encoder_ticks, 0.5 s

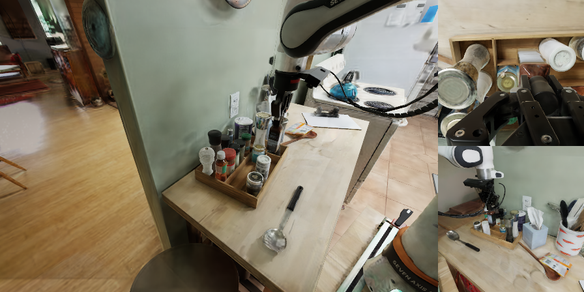R joints 0 -17 -3 -134 1 118 -23, 454 -24 242, -1 1 -100, -32 95 1, 27. Camera 105 481 533, 67 -48 -57, -58 -81 0
2046,1852,2012,519,2055,3391,1783,27

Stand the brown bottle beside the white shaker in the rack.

2047,1908,2010,476,2050,3493,1757,0
